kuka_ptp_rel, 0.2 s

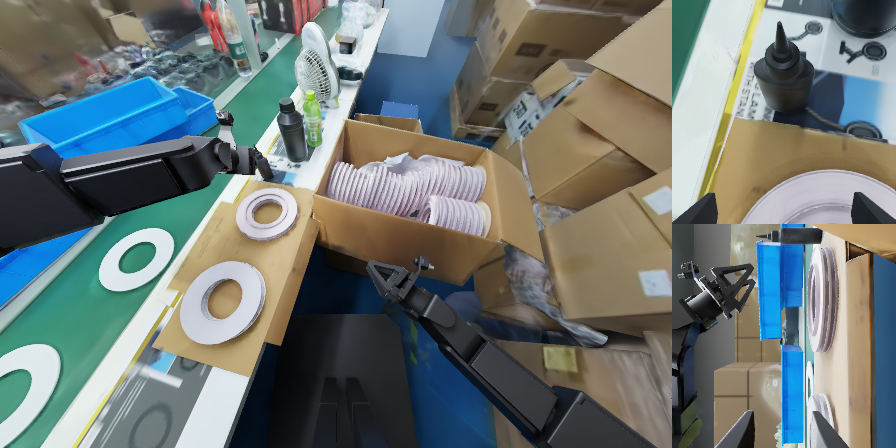R joints 20 29 33 -105 -103 17 11, 358 -65 89, 66 75 -1, -1 0 -100, 25. L joints 62 -51 -84 101 80 48 -34, 640 287 160, 65 1 -76, -3 -100 -5, 61. Torso joints 40. Base. Camera 218 25 543, 50 0 -87, 0 -100 0

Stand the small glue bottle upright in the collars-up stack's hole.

R: GRIP(26.0)
L: PTP_REL {A1 -2.79, A2 4.17, A3 4.87, A4 -4.30, A5 -1.77, A6 3.01, A7 1.27}
L: GRIP(60.0)
